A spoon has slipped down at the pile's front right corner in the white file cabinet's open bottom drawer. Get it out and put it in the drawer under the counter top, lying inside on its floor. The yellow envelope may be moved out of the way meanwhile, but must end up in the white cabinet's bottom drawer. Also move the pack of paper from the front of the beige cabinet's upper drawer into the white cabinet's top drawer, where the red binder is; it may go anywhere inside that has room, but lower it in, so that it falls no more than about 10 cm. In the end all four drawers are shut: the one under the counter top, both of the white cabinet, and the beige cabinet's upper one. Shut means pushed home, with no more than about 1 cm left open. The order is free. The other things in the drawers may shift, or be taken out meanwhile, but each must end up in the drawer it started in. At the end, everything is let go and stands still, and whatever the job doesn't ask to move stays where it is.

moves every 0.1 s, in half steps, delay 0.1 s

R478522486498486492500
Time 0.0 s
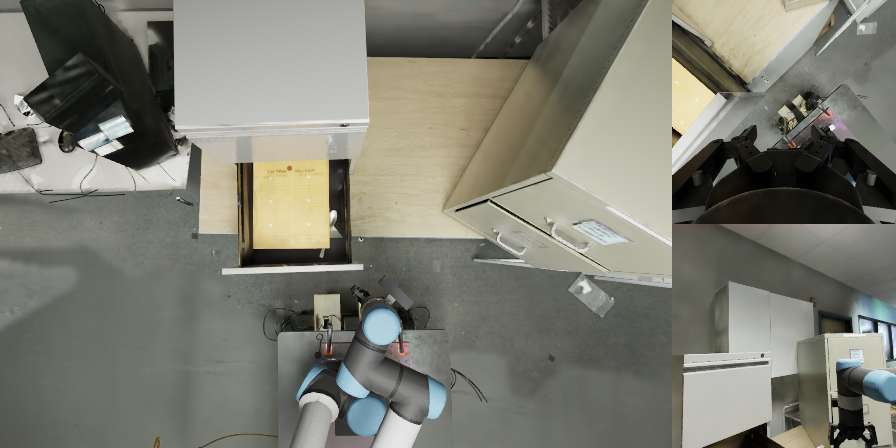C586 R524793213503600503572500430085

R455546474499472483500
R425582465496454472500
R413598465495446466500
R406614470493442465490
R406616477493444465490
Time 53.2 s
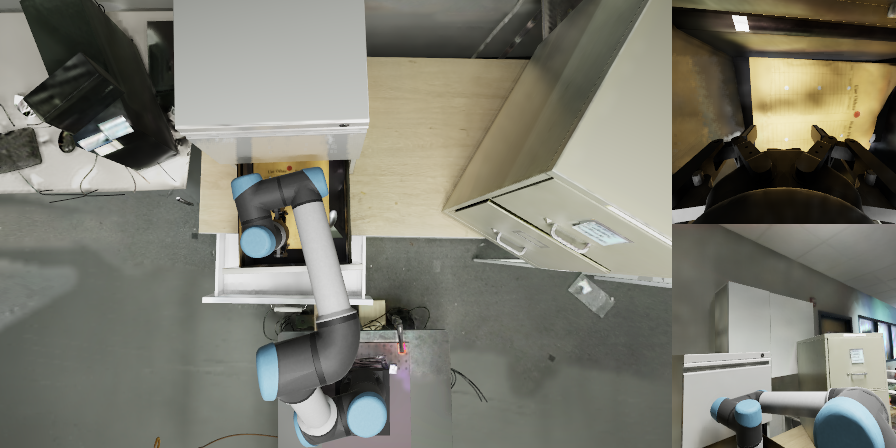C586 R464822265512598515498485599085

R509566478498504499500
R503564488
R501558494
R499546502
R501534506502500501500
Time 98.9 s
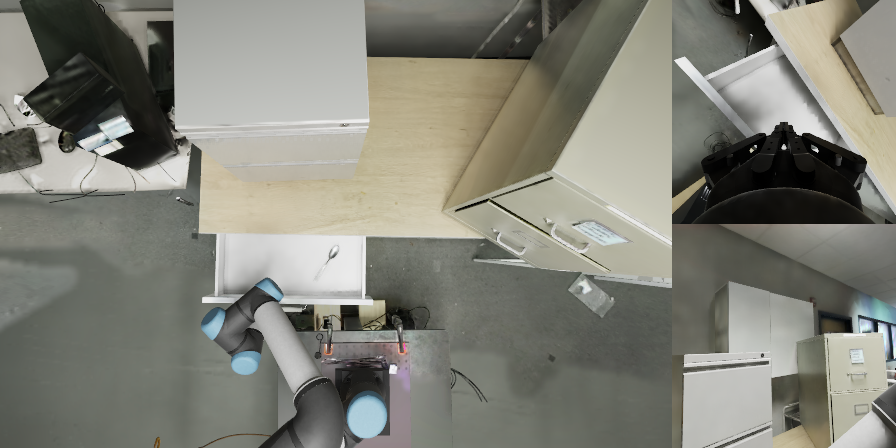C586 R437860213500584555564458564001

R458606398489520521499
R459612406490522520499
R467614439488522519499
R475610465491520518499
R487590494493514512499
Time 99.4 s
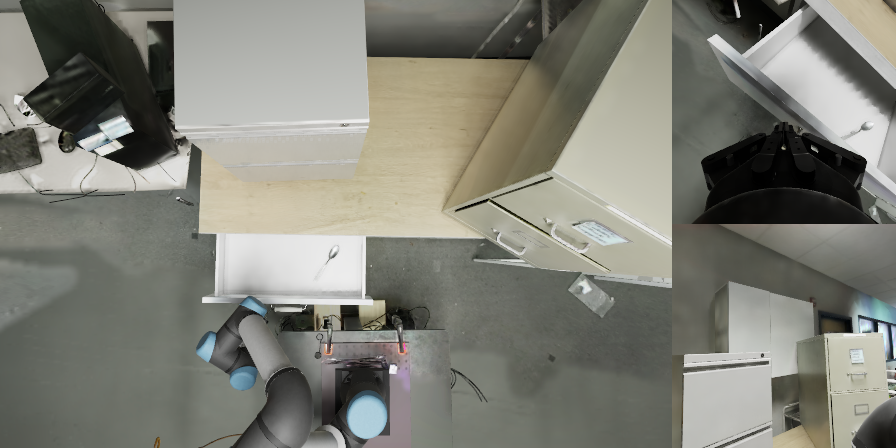C586 R428884194495587548580475554001

R495572504495510508499
R500544519498506503499
R502530527
R503514530
R502506527
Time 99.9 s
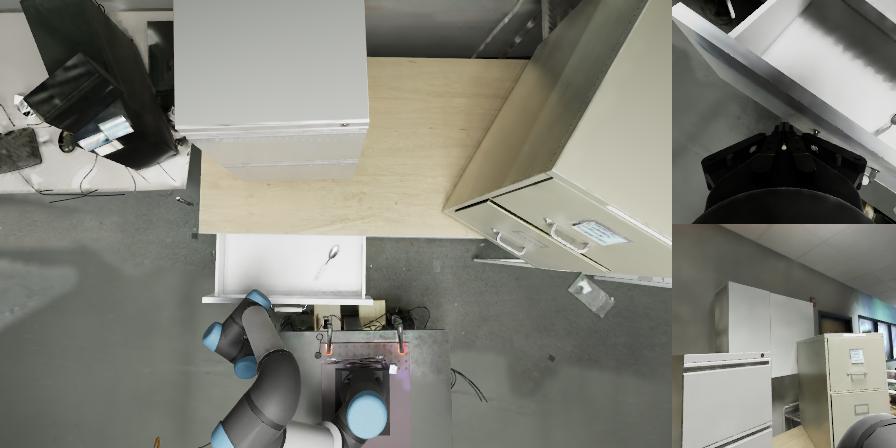C586 R427897197494588547585480549001

R500500523
R499500521
R501502522
R501502524
R502500546504504500499
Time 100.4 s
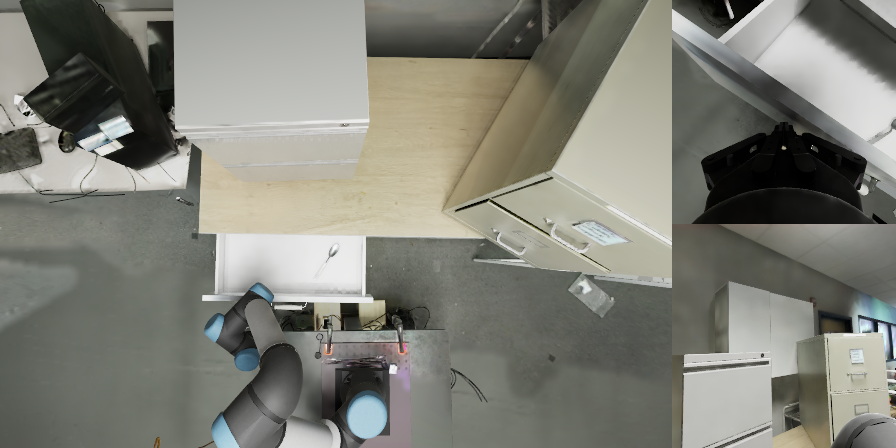C586 R427898202494588547585480549001

R502500565509508501499
R503500596513512501499
R503500615514512500499
R505500628517514499499
R506500631517514499499
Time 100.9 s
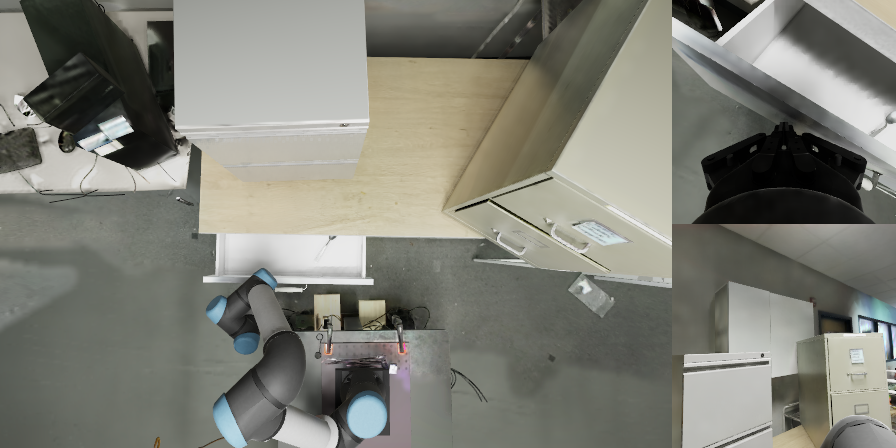C586 R428898221497584554588477542001

R506500631518514502499
R506498631516514501499
R506498626516514501499
R505498624517514499499
R505500602512512500499
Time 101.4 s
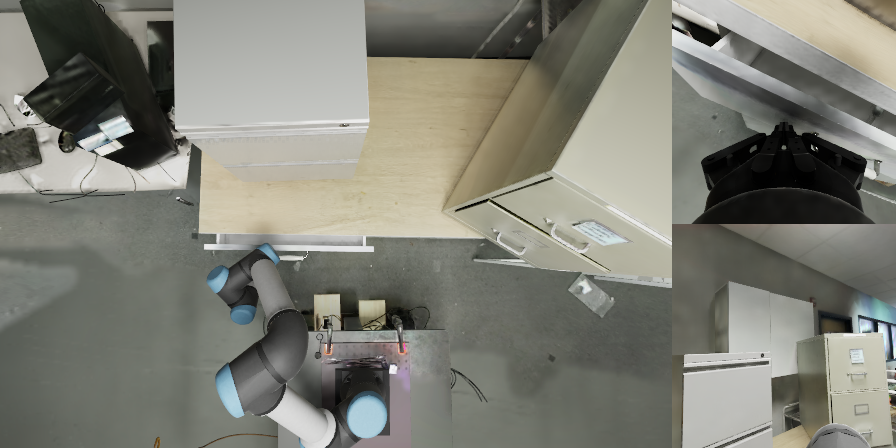C586 R428898250503577564592473529001

R505498583510508499499
R504498554
R504498543
R502500523
R503500511
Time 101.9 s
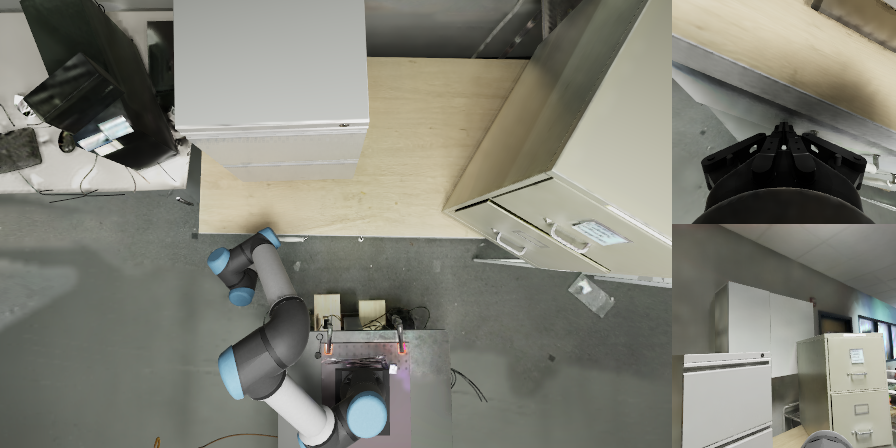C586 R429898265506573568593471523001

hold
hold
R498492468500500500514
R499486438500500500510
R497470411500500500526
